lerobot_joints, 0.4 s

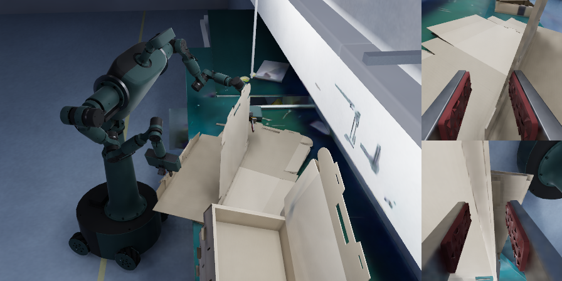R joints 131 -126 66 114 -15 -126 -70, 224 -166 89, -1 33 -94, -100 1 1, 25. L joints -134 -59 117 -103 -84 44 48, 508 238 151, 39 -85 -35, -88 -46 14, 26. Camera 910 -1477 1277, -28 78 -56, 94 34 0
{"right_j1.pos": 131.4, "right_j2.pos": -125.6, "right_j3.pos": 66.2, "right_j4.pos": 113.6, "right_j5.pos": -15.0, "right_j6.pos": -125.9, "right_j7.pos": -69.7, "right_grip.pos": 29, "left_j1.pos": -133.9, "left_j2.pos": -58.9, "left_j3.pos": 117.2, "left_j4.pos": -102.5, "left_j5.pos": -83.8, "left_j6.pos": 43.7, "left_j7.pos": 48.0, "left_grip.pos": 30}

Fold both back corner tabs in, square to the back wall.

{"right_j1.pos": 135.5, "right_j2.pos": -126.1, "right_j3.pos": 71.1, "right_j4.pos": 117.2, "right_j5.pos": -10.8, "right_j6.pos": -131.0, "right_j7.pos": -71.8, "right_grip.pos": 28, "left_j1.pos": -133.3, "left_j2.pos": -57.8, "left_j3.pos": 116.3, "left_j4.pos": -102.5, "left_j5.pos": -84.3, "left_j6.pos": 43.7, "left_j7.pos": 42.9, "left_grip.pos": 29}
